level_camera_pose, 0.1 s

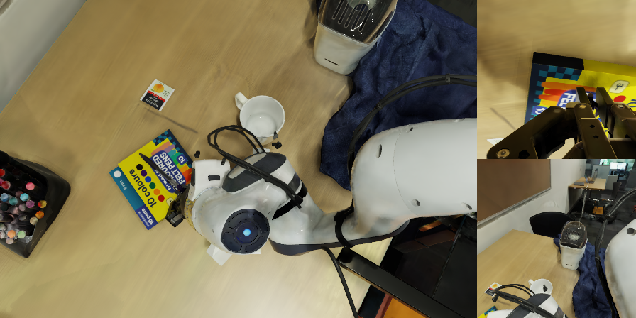R -118 940 197, -37 86 35, -68 0 -73, 15. Camera 980, 0 96 28, 100 0 0
R471735299463586535432500427015

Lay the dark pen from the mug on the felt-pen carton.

R470737299462586535433500426000
